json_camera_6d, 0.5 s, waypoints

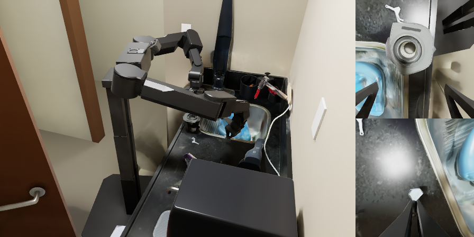R 279 100 1448, -26 66 71, 68 -40 62, 6. L 90 -90 1546, -6 92 39, -95 -17 25, 99. Base. Camera 959, 0 -83 -56
{"right": {"position": [0.279, 0.100, 1.448], "rotation": [-0.690, -0.638, 0.341, 0.675, -0.399, 0.620], "gripper": 0.006}, "left": {"position": [0.090, -0.090, 1.546], "rotation": [-0.302, 0.352, -0.886, -0.951, -0.174, 0.255], "gripper": 0.099}, "base": [0.000, 0.000, 0.000]}

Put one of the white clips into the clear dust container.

{"right": {"position": [0.217, 0.074, 1.426], "rotation": [-0.503, -0.807, 0.311, 0.816, -0.324, 0.479], "gripper": 0.002}, "left": {"position": [0.086, -0.088, 1.537], "rotation": [-0.342, 0.297, -0.891, -0.933, -0.219, 0.285], "gripper": 0.100}, "base": [0.000, 0.000, 0.000]}
